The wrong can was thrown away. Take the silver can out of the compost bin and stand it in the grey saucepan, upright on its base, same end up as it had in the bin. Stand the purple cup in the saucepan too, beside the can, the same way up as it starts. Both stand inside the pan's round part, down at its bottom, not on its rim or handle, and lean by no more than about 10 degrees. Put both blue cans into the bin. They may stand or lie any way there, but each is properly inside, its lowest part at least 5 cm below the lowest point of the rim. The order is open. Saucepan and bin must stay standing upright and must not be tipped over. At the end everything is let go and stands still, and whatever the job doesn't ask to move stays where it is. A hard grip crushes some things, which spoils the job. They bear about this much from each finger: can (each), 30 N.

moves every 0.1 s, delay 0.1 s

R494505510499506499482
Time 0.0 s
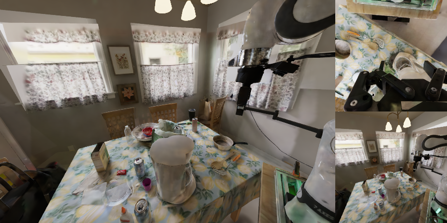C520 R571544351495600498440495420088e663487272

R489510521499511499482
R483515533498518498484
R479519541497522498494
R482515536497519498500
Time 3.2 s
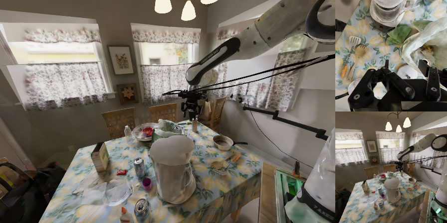C520 R534580419485599491418493556070e607475331

R479513533496529504500
R480512532497529504500
R479514532497528504500
R479515531497528504500
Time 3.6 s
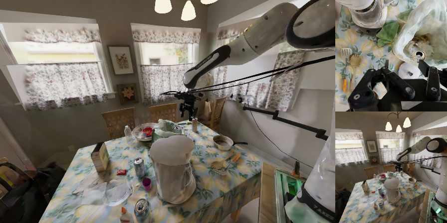C520 R529585427480598494436492577070e603478337

R478518530497528504500
R478519527498526504500
R481516522498521504500
R483515517499516503500
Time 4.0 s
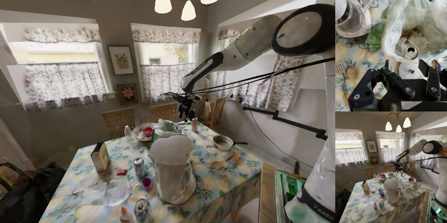C520 R525590434476597498458491590070e600481342

R486513513499511502500
R488511511499509502500
R489510509499507502500
R490508508499506502500
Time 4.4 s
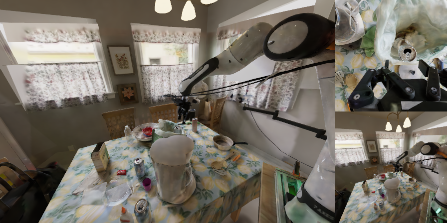C520 R522595437475597500467491594070e597484345

R490508508499506501500
R491507507499506501500
R490507507499505501500
R491505507500505502500
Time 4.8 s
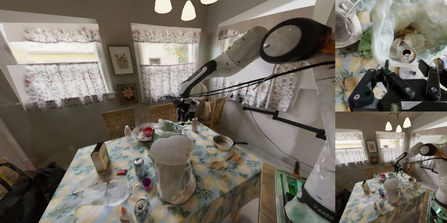C520 R521598438474597500471492595070e596485346

R493503506500504502500
R494501505500503501500
R495499504
R495498504
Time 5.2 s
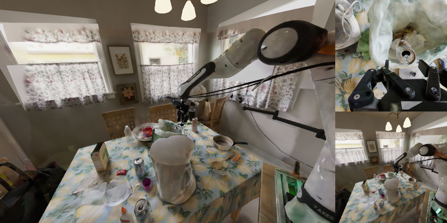C520 R520599439474596501472491596070e595486347

R495498504
R496499504
R497500502
hold
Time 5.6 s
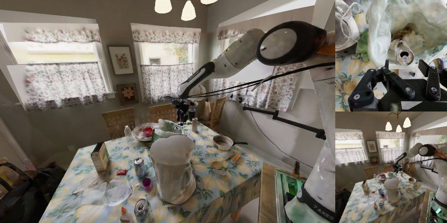C520 R519599439473596502474491596070e594487347

hold
hold
hold
hold
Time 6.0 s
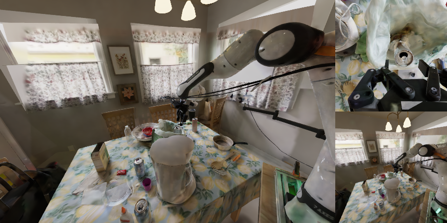C520 R518599440473596502474491596070e594487347

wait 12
R498509507502502502500
R495519514505504504500
R492530516506504505500
R491540515506503504500
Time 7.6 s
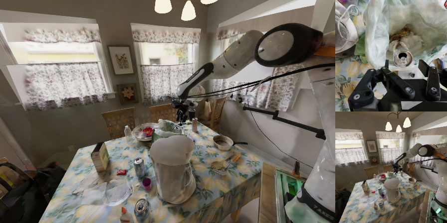C520 R517600441472596503477490597070e593488348

R490544510504501502500
R488543507503500502500
R487536506503499502500
R486530506503498502500
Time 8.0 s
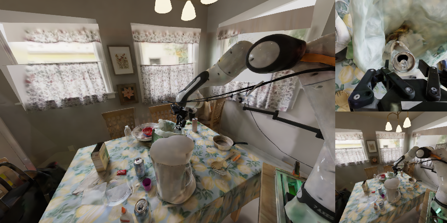C520 R516612443470595506480488597070e590492352

R489520505502498501500
R491512503
R493506504
R494504504
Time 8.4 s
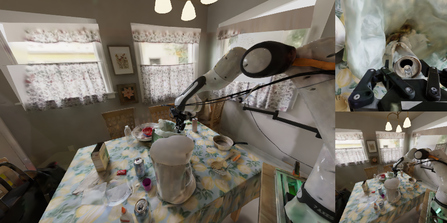C520 R514617443471595505480489597070e588495354

R495503504
R495504503
R495504503502498501487
R495504503502498501487
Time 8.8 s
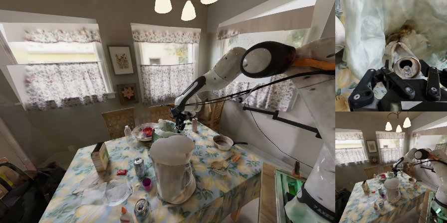C520 R514617443471595505480488597069e588495354

R496504503502499501490
R497503503
R498502502
R499501502
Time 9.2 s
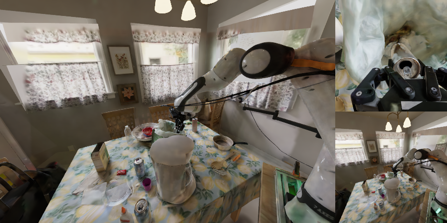C520 R513618443470595506479487597058e588496354

hold
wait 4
R503491498498499500500
R505481495
R508463495
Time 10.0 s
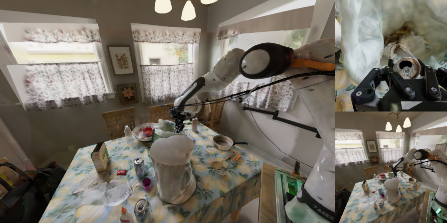C520 R513618444470595507479486597058e588496354

R511447492497499499500
R515428492497499499500
R519416492
R525412492498500497500
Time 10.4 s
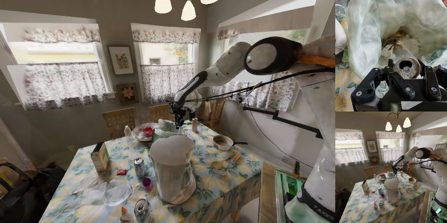C520 R512606445467594506478486597058e590492351

R530414492499501496500
R546426493498502493500
R559438495498502491500
R566460496497502490500
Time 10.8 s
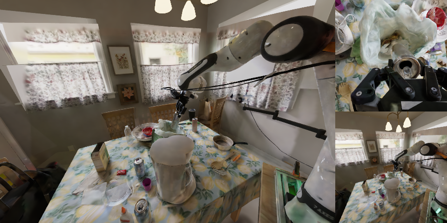C520 R518582446467594507477485596058e597484344

R568477496497502489500
R566490494496501489500
R551497491497501491500
R550501490497500491500
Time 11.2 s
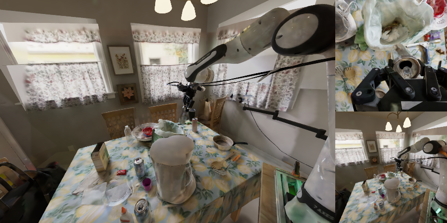C520 R534574449474596506477488597058e602480341

R552503489497499491500
R558504489497499490500
R550502489497499491500
R552503489497500491500
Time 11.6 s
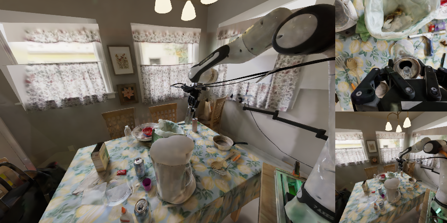C520 R545577451479598505476490597058e604480342

R553504488497500491500
R558506489497499491500
R549504488498499492500
R550505488498499492500
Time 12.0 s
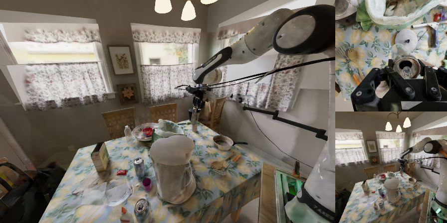C520 R556580453485599504476492597058e606480342

R551506488497500492500
R556508488497500492500
R547505488497500493500
R549506489498500493500
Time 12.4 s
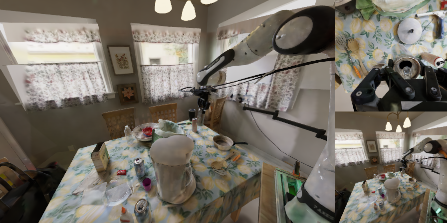C520 R568583454490599503475495597058e607480343

R549507489498499493500
R554510490498499492500
R545507490498499494500
R546510492498500494500
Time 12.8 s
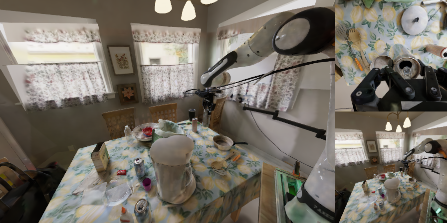C520 R579587454494600501475497597058e609480343

R546513494499500494500
R551517495499500494500
R542514495499500495500
R543517496500500495500
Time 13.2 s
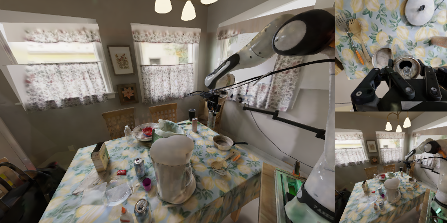C520 R590591454496600500475499597058e611480344

R543519497500499496500
R547522497500499496500
R539518496499499497500
R539521496
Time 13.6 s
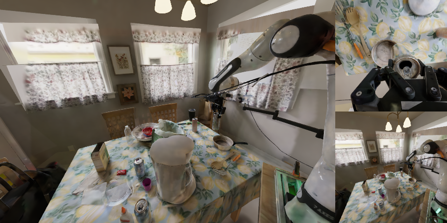C520 R601597456498600501475499597058e612481347

R536522496
R535524496
R531522495
R523521495
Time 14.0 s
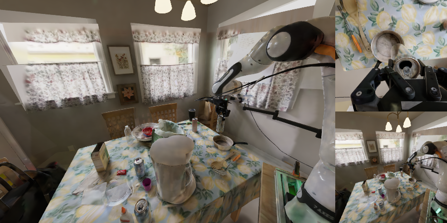C520 R610604457500600500474500596058e613483350

R516519494
R511516494
R509513493
R508510493
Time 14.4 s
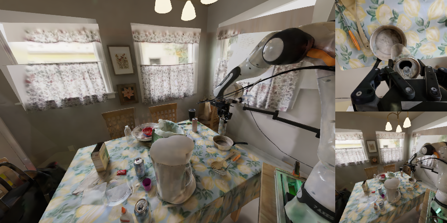C520 R614610457500600500474500596058e613485353

R508508493
R508507493
R508507493
R508508493
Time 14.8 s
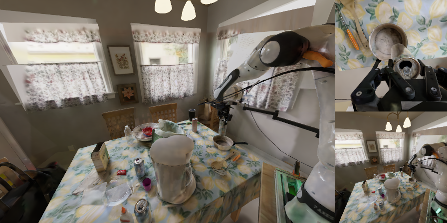C520 R615613457500600500474500596058e613486355

R507505492
R506502492
R504499492
R504498492
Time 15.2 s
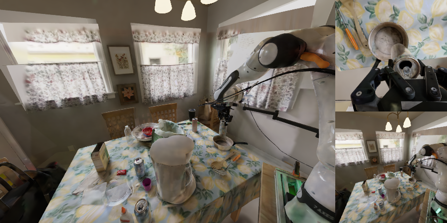C520 R616615457500600500474500596058e613487356

R504497492
R504497493
R503496494
R501495495
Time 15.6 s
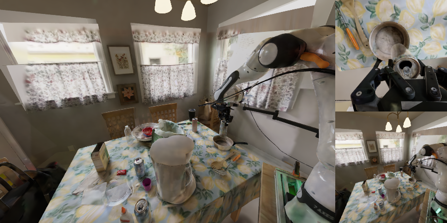C520 R617616457500600500474500597058e613487356

R500495496
R499496497
R499498498
hold
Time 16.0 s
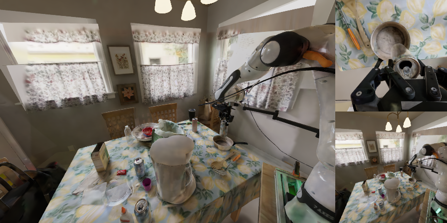C520 R617615456500600500474500597058e613486355

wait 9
R501501501
R501501501
R501501501
R501501501
R497511503501501499500
R494521506502501499500
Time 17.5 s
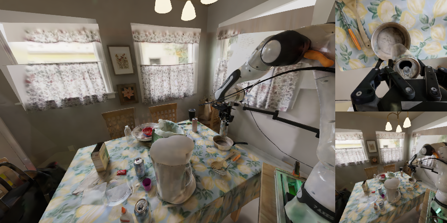C520 R617615455500600500474500597058e613486354

R493532505
R494538503
R496532501
R496528501
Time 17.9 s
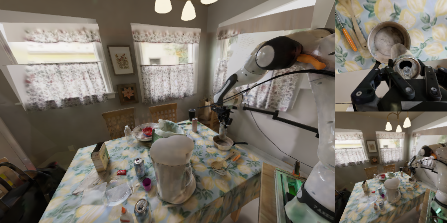C520 R616622456501600501474499597058e611489358

R496522502
R495518502
R495515502
R495513502
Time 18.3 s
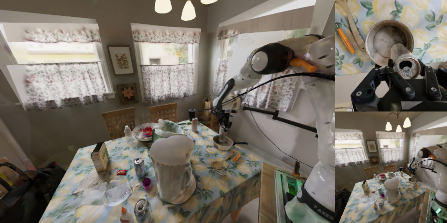C520 R617629456502600501475499597058e610492361

R496511501
R496511500499499502500
R496511500
R496511500
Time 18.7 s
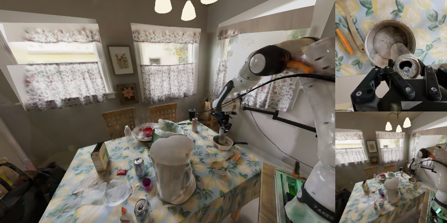C520 R616632455503600501475500597058e609493362

R495509501
R496506502
R496506502
R496506502
R496506502
R496506502
R496506501
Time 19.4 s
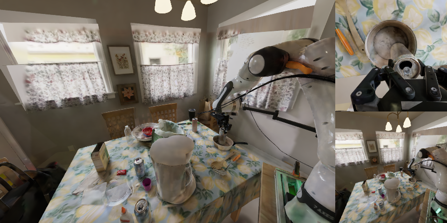C520 R616633455502600501474500597058e609494362

R497506501
R498505501
R498505500
R498505500499500501523
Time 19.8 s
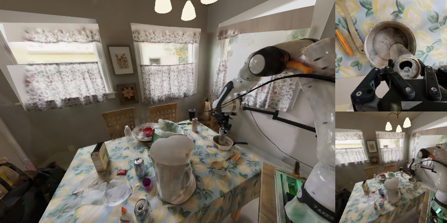C520 R616633455501600501474500597058e610494363

R498505500499500501523
R498505500499500501521
R500502502500500501512
R501498504
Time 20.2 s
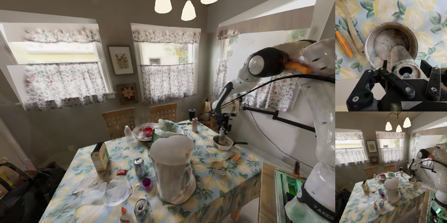C520 R615635454501600500474501597079e610495363

R501496503
R500496502
R499497500
R498498498
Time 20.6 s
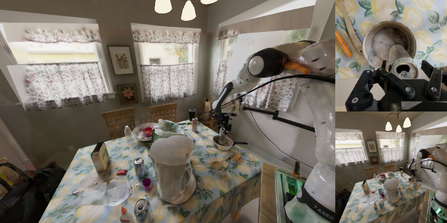C520 R616635456500600501474500597081e610495364

R499498497
R499498497
R500498497
R500486495498501500500
R499474493
R492458490
R486446488
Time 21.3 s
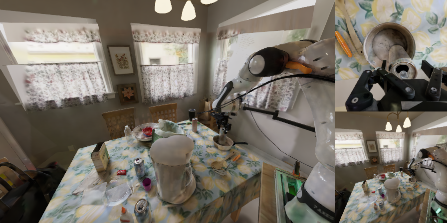C520 R615633456499600500474500597081e610494363

R476450483
R468460478498501497500
R463471473499501496500
R474484476499502496500
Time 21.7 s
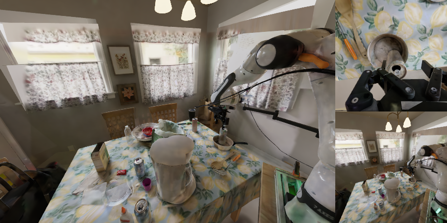C520 R606619455497600500473499596081e610488356

R475486476499502496500
R476485477499502496500
R472482477499502495500
R479484480499502496500
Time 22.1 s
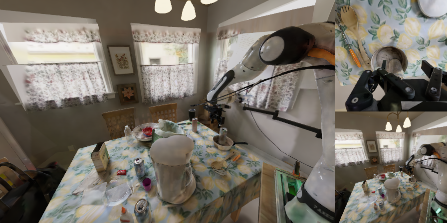C520 R595615450497600500473499596081e608485351

R475483480500502496500
R474483479500503496500
R469482478500503496500
R476485480500502496500
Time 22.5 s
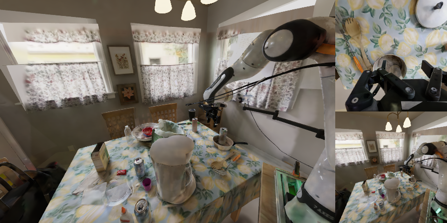C520 R585611447497600500473499596081e606483347

R474486480500502496500
R473486479499502496500
R468485478499502496500
R475488481499502497500
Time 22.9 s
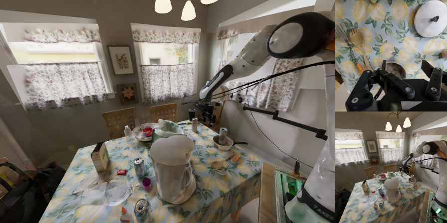C520 R575607443498600500473499596081e605481344

R473487482500502497500
R471487482500503496500
R467486481500503496500
R473488484500502496500
